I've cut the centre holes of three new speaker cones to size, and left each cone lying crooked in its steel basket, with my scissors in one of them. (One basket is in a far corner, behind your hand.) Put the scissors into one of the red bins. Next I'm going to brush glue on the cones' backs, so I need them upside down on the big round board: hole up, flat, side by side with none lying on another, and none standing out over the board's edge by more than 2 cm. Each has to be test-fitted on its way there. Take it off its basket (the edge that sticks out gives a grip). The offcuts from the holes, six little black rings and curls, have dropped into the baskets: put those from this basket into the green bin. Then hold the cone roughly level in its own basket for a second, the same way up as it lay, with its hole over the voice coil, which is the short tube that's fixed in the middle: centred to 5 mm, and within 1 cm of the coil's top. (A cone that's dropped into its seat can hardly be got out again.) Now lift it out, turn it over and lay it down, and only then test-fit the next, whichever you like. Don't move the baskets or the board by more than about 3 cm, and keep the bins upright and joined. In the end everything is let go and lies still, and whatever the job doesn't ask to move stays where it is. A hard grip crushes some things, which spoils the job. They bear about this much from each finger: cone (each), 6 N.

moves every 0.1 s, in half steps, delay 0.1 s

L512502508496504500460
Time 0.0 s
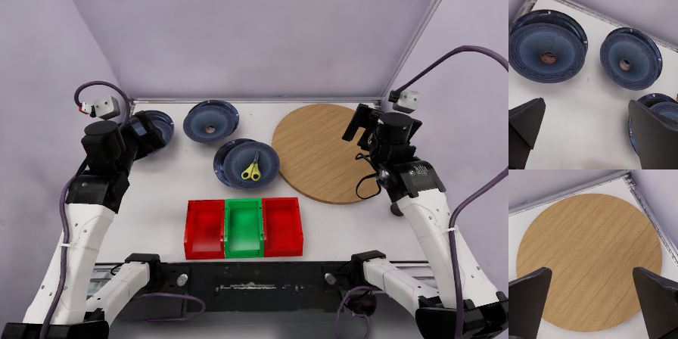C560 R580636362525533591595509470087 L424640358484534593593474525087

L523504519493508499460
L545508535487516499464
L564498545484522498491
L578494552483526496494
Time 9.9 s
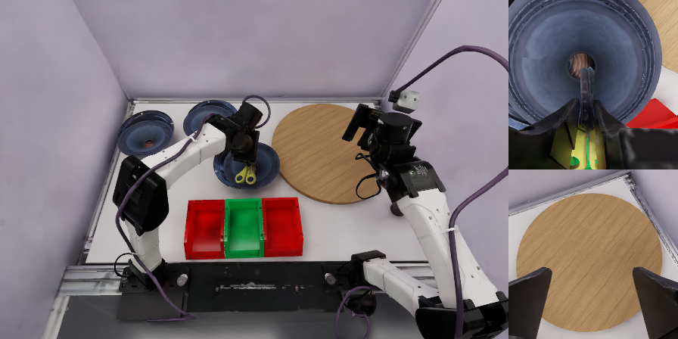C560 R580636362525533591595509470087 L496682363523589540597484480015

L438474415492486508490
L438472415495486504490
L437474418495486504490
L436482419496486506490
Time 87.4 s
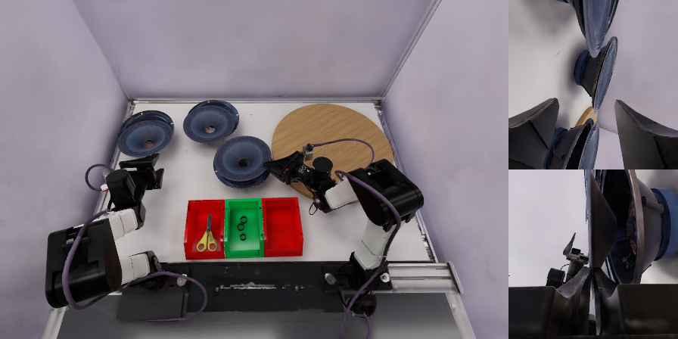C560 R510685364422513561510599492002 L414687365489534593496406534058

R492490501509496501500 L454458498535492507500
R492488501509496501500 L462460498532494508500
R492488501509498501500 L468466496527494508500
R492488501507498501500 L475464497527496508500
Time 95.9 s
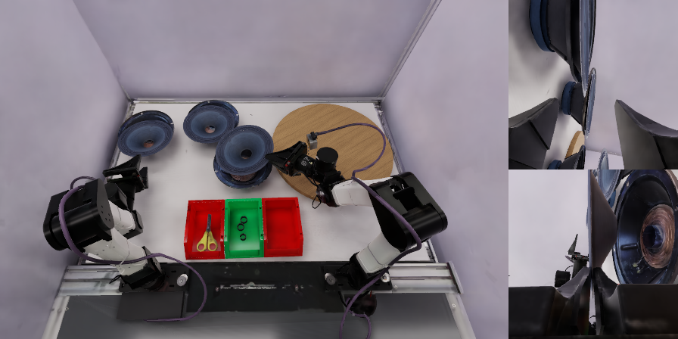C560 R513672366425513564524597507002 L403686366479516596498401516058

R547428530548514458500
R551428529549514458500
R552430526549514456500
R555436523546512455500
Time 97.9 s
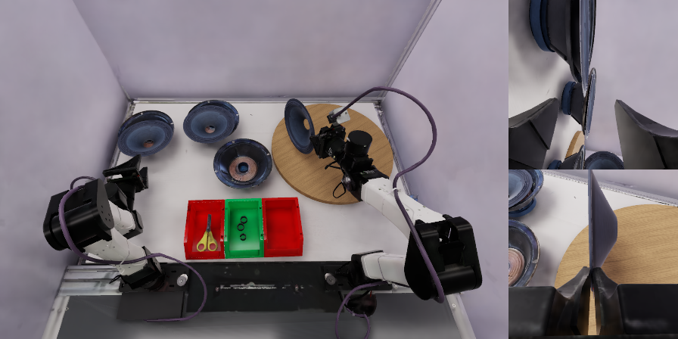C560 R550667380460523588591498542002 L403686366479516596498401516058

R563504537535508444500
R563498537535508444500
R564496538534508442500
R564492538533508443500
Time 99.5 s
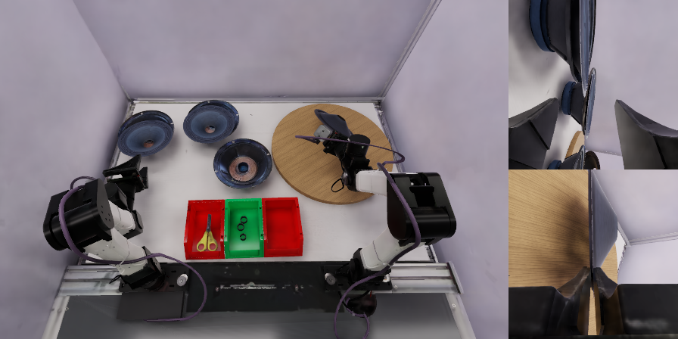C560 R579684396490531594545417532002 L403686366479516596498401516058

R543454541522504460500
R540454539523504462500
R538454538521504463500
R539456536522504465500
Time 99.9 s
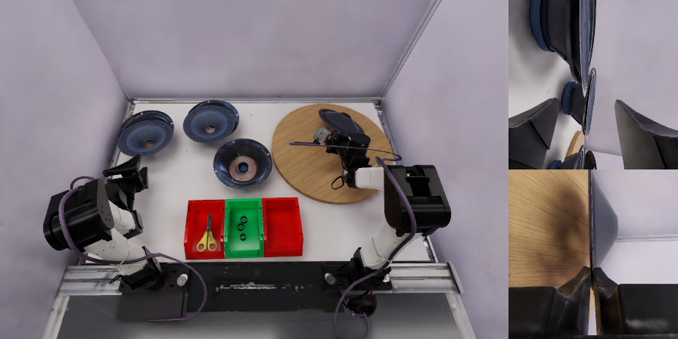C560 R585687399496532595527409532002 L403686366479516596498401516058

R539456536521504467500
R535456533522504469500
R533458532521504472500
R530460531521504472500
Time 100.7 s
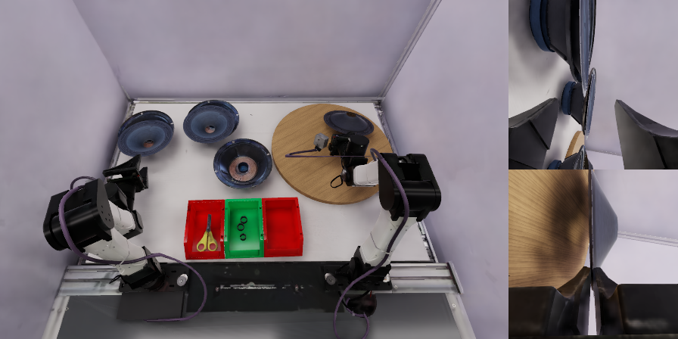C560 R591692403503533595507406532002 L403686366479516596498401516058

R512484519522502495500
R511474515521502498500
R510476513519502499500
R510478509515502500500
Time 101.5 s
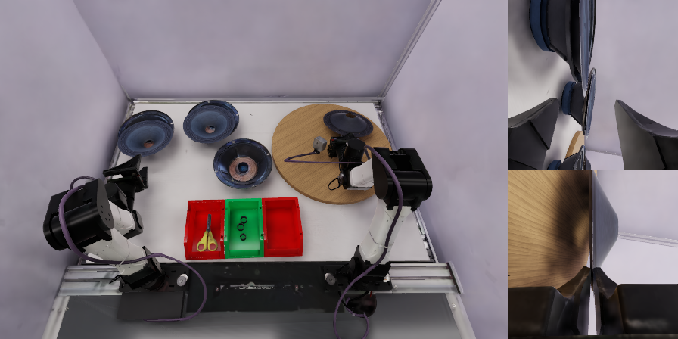C560 R591696405503528596505404528002 L403686366479516596498401516058

R508490503511502500500
R510490502509502501500
R510488502509502501500
R510486502509502501500
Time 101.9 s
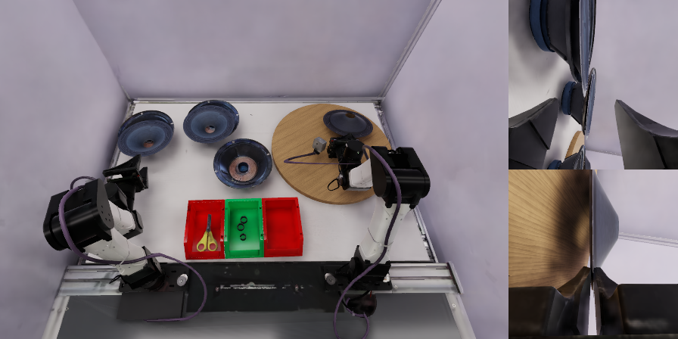C560 R591697405503527596504404527002 L403686366479516596498401516058

R509486501509502501500
R509486501509502501500
R509486501507502501500
R507486501507502501500
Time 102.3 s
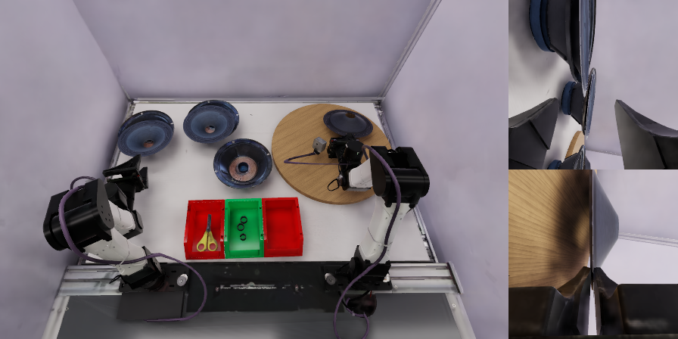C560 R592697405504526596504404526002 L403686366479516596498401516058

R504486500507502501500
R500488500
R498492501
hold
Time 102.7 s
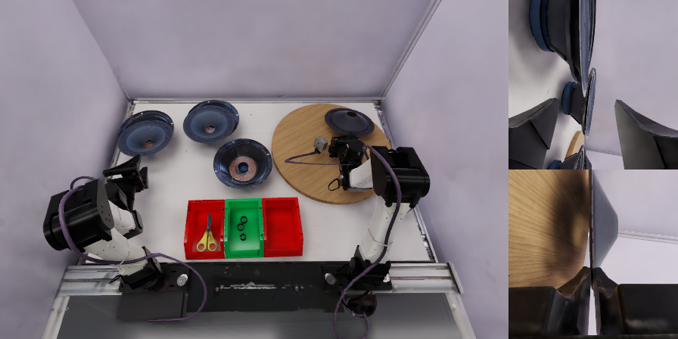C560 R592695405504524597504403523002 L403686366479516596498401516058

hold
hold
hold
hold
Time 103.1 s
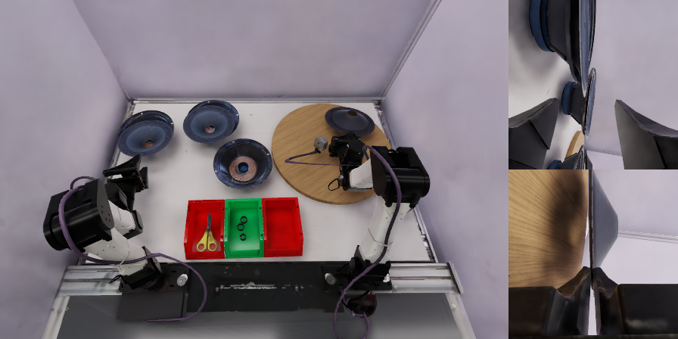C560 R593695405505523597505403523002 L403686366479516596498401516058

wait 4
R500502500498500501540 L497500508
R500502500498500501540 L495500515
R500500500498500501540 L492502527
R500500500498500501531 L489508535
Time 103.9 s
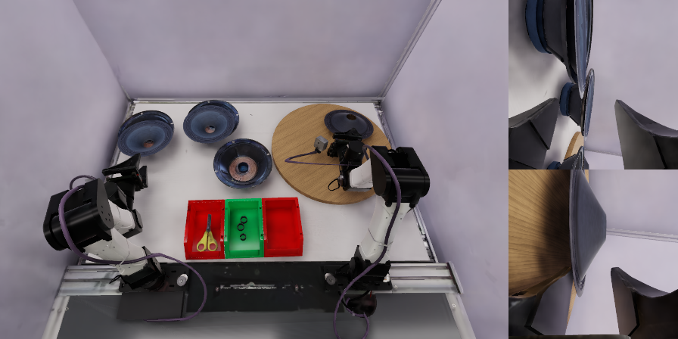C560 R593695405505523597505403523044 L402684367479513597499401513058

R500502500497500499526 L492520538
R500500500497500499514 L494528537492500497500
L498532531492500497500
L496536528492500497500
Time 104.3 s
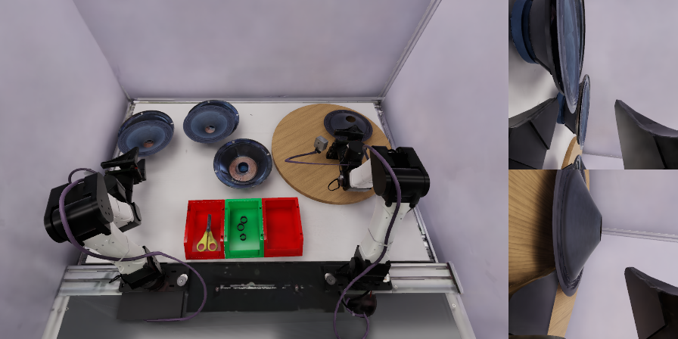C560 R593696405505524597505403523070 L400684373479512597500401512058

R500502500 L498538520492498497500
R501502502 L499534518492500497500
R501504502 L501526513
R501506502 L499520509
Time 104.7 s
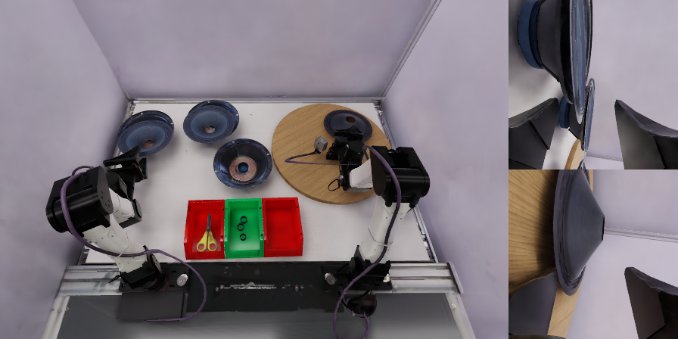C560 R593696405505525597505403524070 L399687376479514597499401514058

R498504486 L502520506
R498500468 L503520503
R498488442 L503518503
R497464425506500500500 L503518503
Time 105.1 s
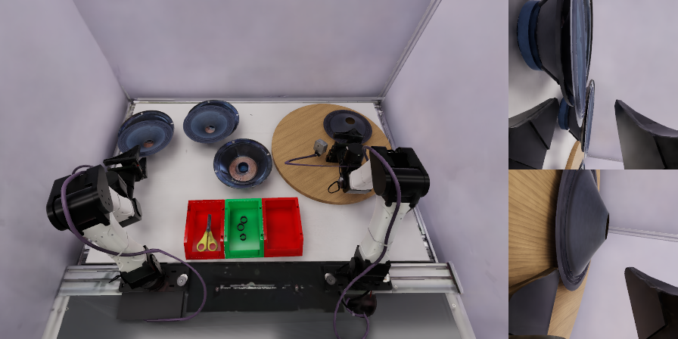C560 R593699401505528596505404527070 L399687376479514597499401514058

R497454441509500501500 L503518503
R519430473513504499500 L503516501
R539414501513510499500 L503508501
R555412507511512500500
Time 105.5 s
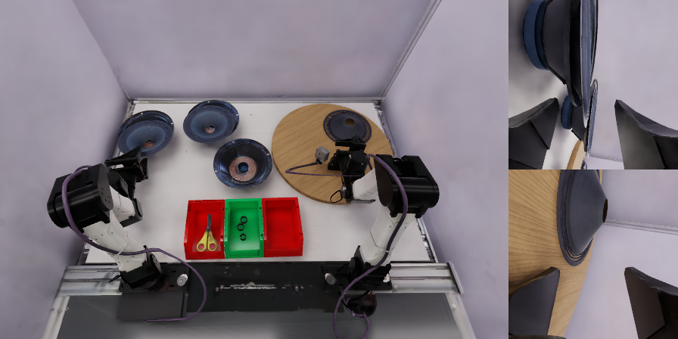C560 R593694393506527596505404526070 L399689377479516597498401516058

R567410509506516500500
R570412516504516500500
R567420515502514499500
R565422510500514500500
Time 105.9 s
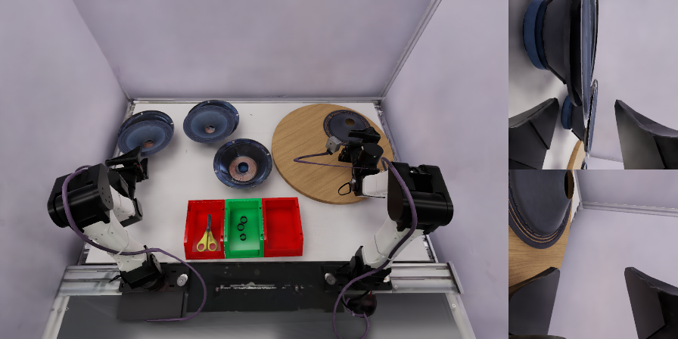C560 R603681394514523596507403522070 L399689377479516597498401516058

R567424504498514501500
R557430502498512501500
R556424498500512500500
R556424494500512500500
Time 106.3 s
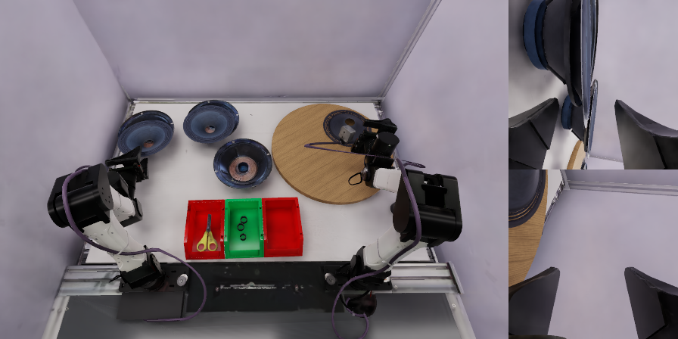C560 R613672395521524595509403522070 L399689377479516597498401516058

R545436494500510500500
R546428490502510499500
R546426485503510501500
R549422482502512499500
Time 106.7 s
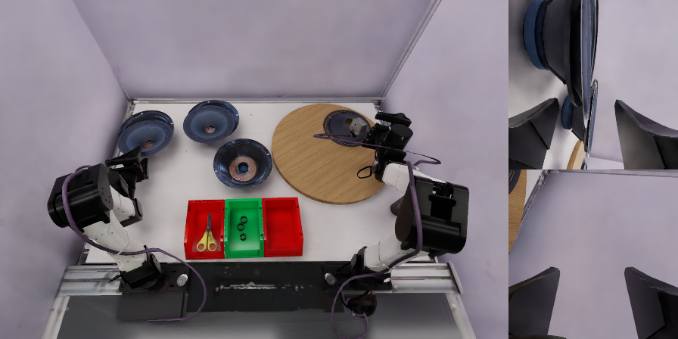C560 R620665393527525593510403524070 L399689377479516597498401516058

R548418480504512500500
R531434487504508500500
R525446487502506499500
R523454488
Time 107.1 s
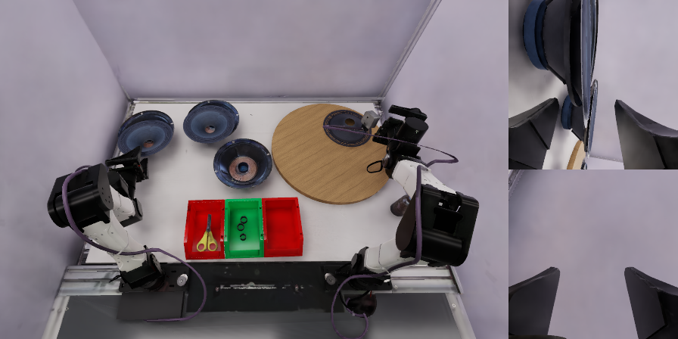C560 R625657390531525592511403522070 L399689377479516597498401516058

R523452488504506498500
R521446489506506498500
R516444491507504497500
R514446492508504499500
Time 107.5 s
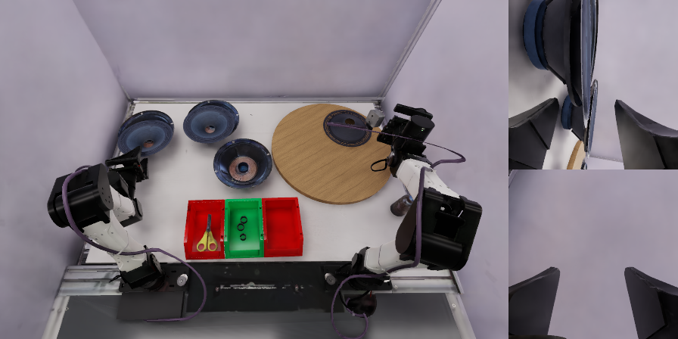C560 R628655389533527590512404524070 L399689377479516597498401516058

R516450491508504499500
R516452491507504497500
R517450493507504497500
R515452494507502497500
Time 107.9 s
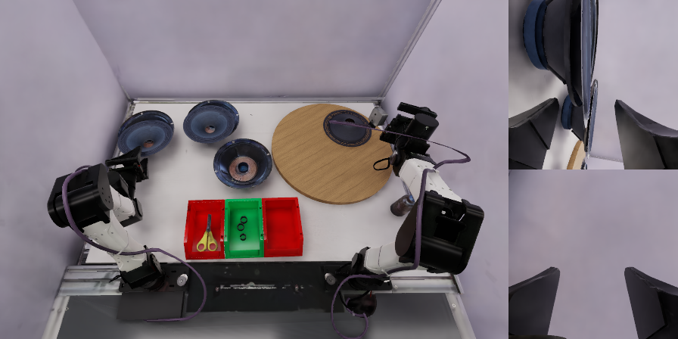C560 R629653387535527590513404524070 L399689377479516597498401516058

R511452495507502497500
R507456497507500497500
R504460500507500497500
R504460500509500496500
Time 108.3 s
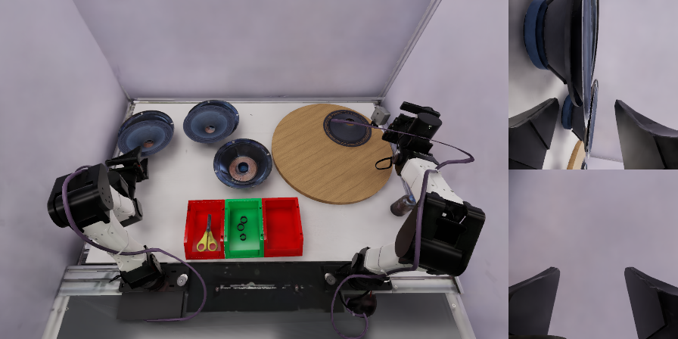C560 R630652387536528589513404524070 L400690377479516596498401516058

R505460502509500496500
R503462501509500496500
R503472501507500497500
R501486502
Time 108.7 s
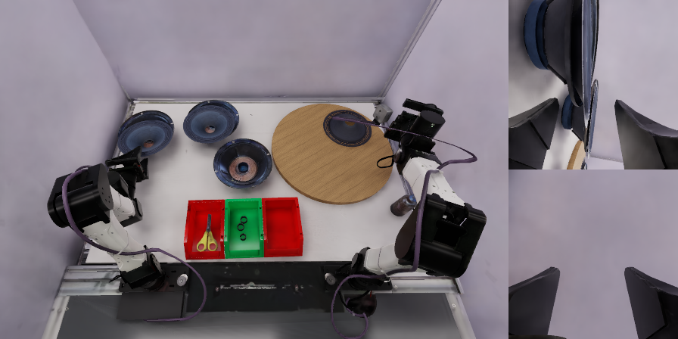C560 R631648387536524590512403521070 L400690377479516596498401516058

hold
hold
hold
L500500500500500500460
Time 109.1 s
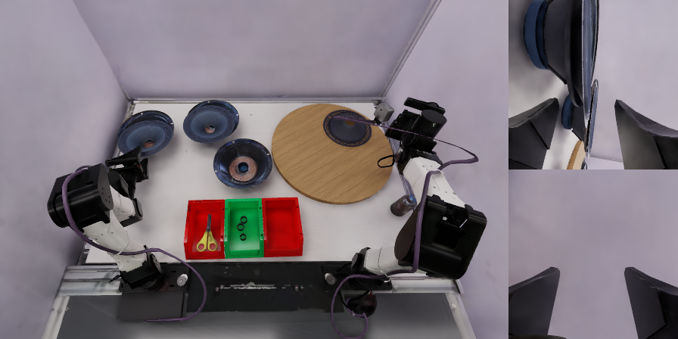C560 R631647387536524590512403521070 L400690377479516596498401516058

L500500500500500500460
L500500500500500500460
L500500500500500500485
L500500500500500500490
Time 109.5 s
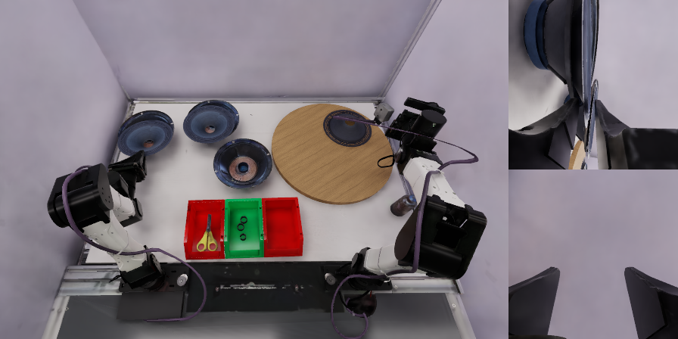C560 R631647387536523590512403520070 L400690377479516596498401516006

hold
hold
R499504503
R498506501
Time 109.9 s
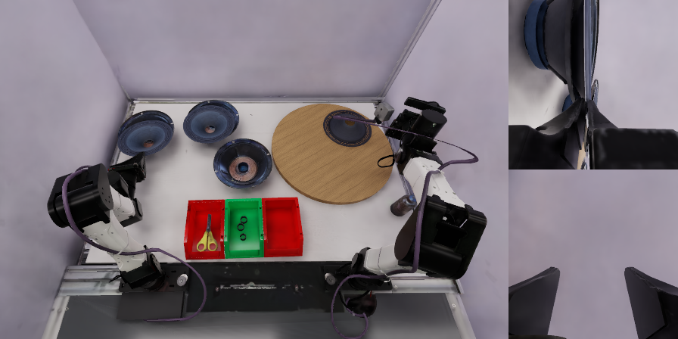C560 R631647387537523590512403520070 L400690377479516596498401516002

R498506501
R498506501
R500506500
R500506500
R498504501
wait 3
L500494500
L500486500
L500474500
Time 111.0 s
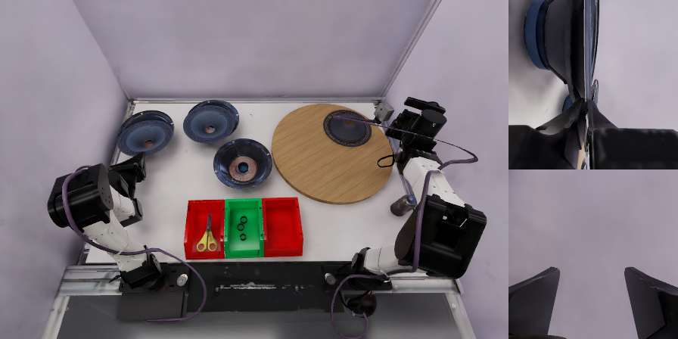C560 R631647387536523590512403520070 L400690377479517596498401517002

L498462501
L500446500
L501438502
L522438501500508500500
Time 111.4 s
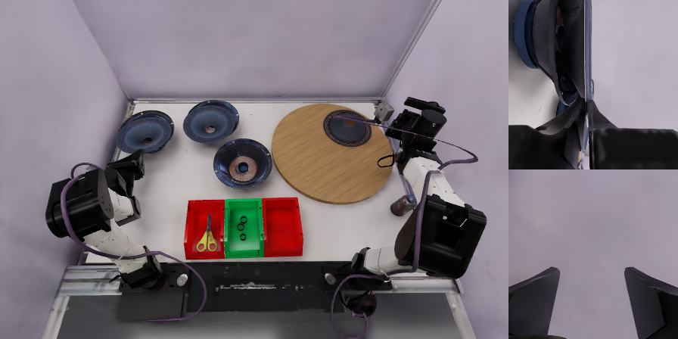C560 R631647387536523590512403520070 L399683377479515597499401515002

L544442506497518499500
L571454503495530498500
L588464502493538499500
L575482499493534499500
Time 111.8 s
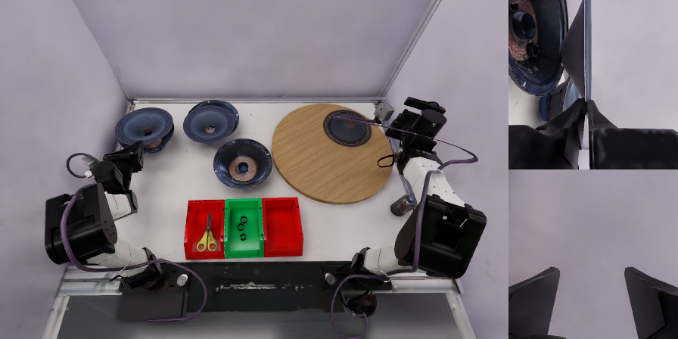C560 R631647387536523590512403520070 L406673378487514598500401514002

L582488494493538499500
L587486490494542500500
L582482489496538502500
L592476486501544502500
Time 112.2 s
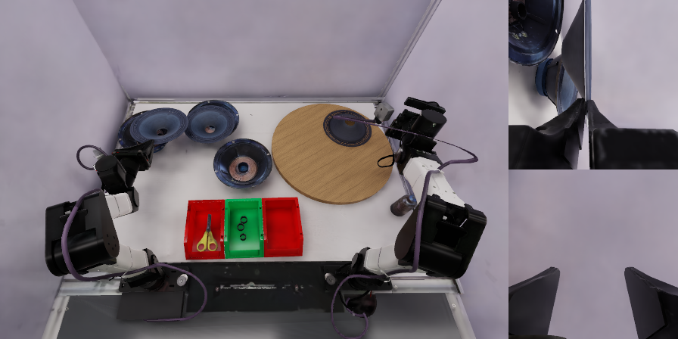C560 R631647387536523590512403520070 L417672378504517598501402517002

L594478482501546502500
L577488483501538502500
L581490477501540502500
L586490473503542503500
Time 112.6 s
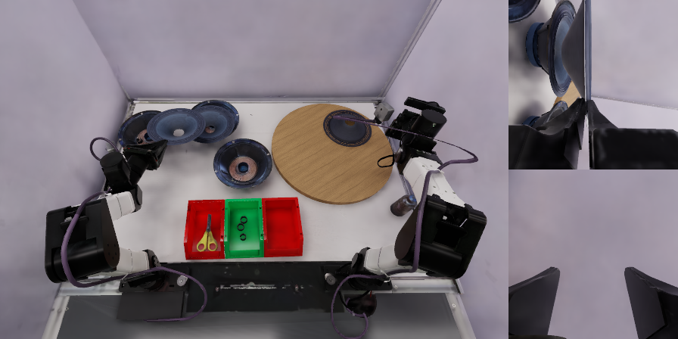C560 R631647387536523590512403520070 L428671376521518596503402518002

L594494465503548503500
L599498461505550502500
L593502457504550500500
L587508455504548500500
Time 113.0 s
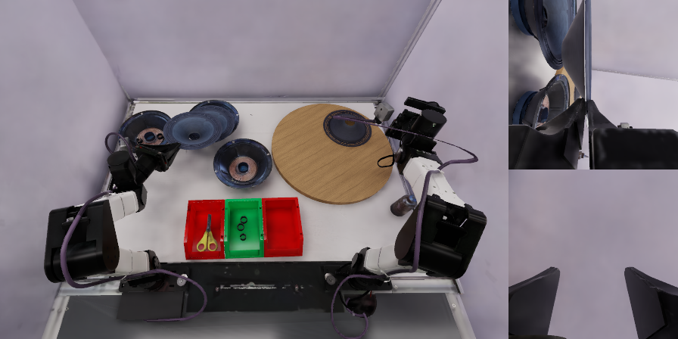C560 R631647387536523590512403520070 L441670373540517590507401516002

L581516451504546500500
L576522449503546501500
L571528446502544499500
L567532444500542500500
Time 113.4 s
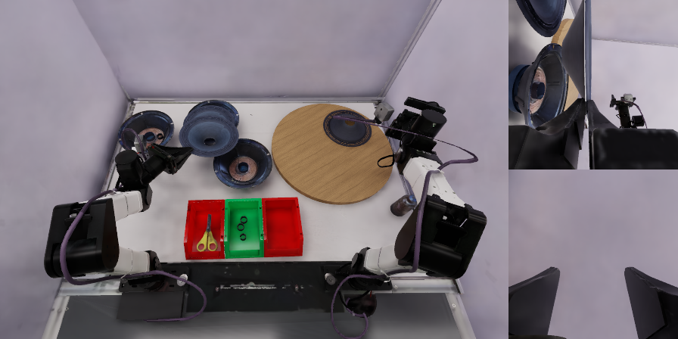C560 R631647387536523590512403520070 L451671368557515581509401513002

L564534441502540499500
L560534440502538499500
L554534443502536499500
L549534445502534499500
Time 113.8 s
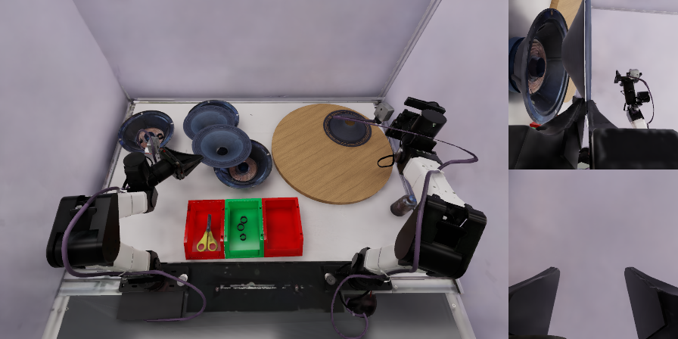C560 R631647387536523590512403520070 L459674362569515571510401511002

L539538449502530499500
L533544454502526499500
L521548463502518499500
L515546470503514501500
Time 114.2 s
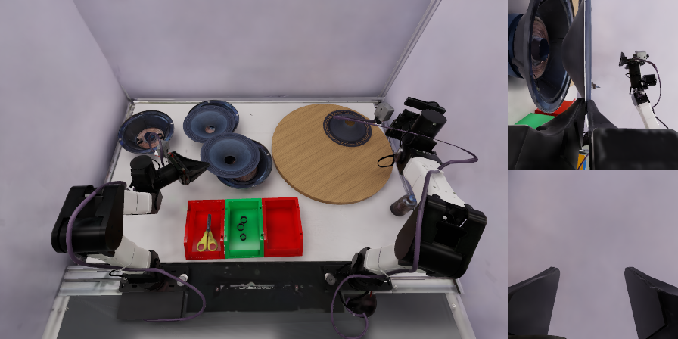C560 R631647387536523590512403520070 L464680359576515564510401511002

L511540474504510500500
L508532477506508500500
L508524477504508500500
L508520477504508500500
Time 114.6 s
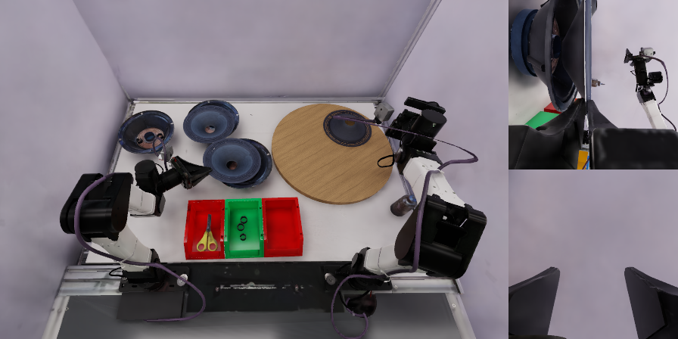C560 R631647387536523590512403520070 L464685358576515563510401511002

L508516477504508500500
L507520475503508501500
L507524475500508500500
L506524474500508500500
